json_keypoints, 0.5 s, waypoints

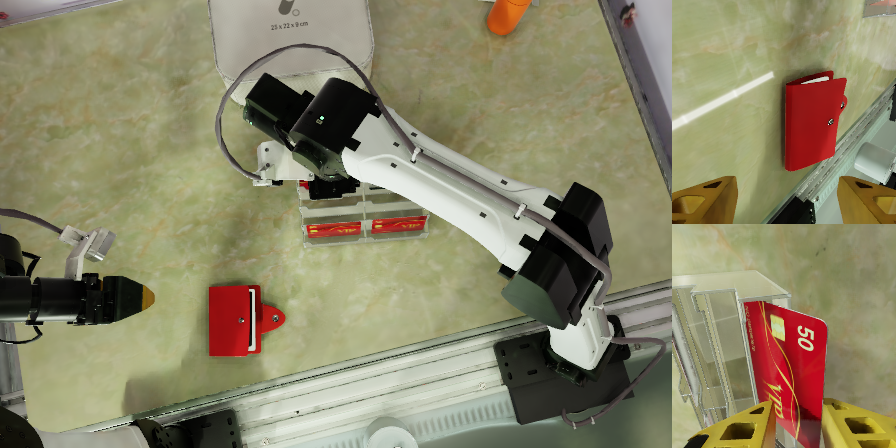R 339 -24 115, 12 -4 -99, 98 -15 13, 21. L 222 293 86, -15 -70 -70, -13 -68 72, 50. Camera 144 17 808, 16 -4 -99, -23 -97 0
{"right": {"points": [323.7, -19.1, 233.8, 318.7, -20.6, 112.2, 358.7, -26.9, 117.5]}, "left": {"points": [240.5, 377.2, 169.5, 217.3, 269.2, 111.1, 226.6, 316.7, 61.0]}}

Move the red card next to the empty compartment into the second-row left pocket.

{"right": {"points": [311.5, -12.8, 237.4, 299.7, -14.2, 116.2, 340.7, -21.1, 119.5]}, "left": {"points": [240.4, 377.3, 169.5, 217.1, 269.2, 111.2, 226.5, 317.1, 60.8]}}
